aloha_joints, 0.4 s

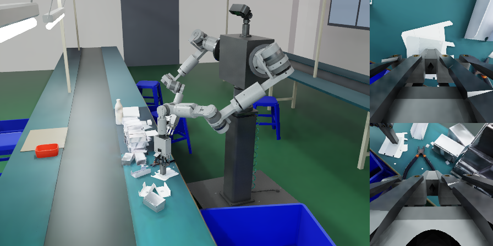R joints 127 -72 -133 -104 24 79 35, 401 -118 94, 47 33 -82, 58 -82 0, 0. L joints 32 94 -24 -49 -52 79 -91, 472 120 19, 0 0 -100, 45 -89 0, 0. Camera 924 1745 915, -31 -89 -34, -94 33 0
[0.564, 1.649, -0.425, -0.855, -0.910, 1.373, -1.595, 0.00, 2.213, -1.254, -2.328, -1.816, 0.420, 1.386, 0.611, 0.00]

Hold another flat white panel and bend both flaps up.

[0.560, 1.653, -0.426, -0.840, -0.912, 1.369, -1.601, 0.00, 2.213, -1.254, -2.328, -1.816, 0.420, 1.386, 0.611, 0.00]
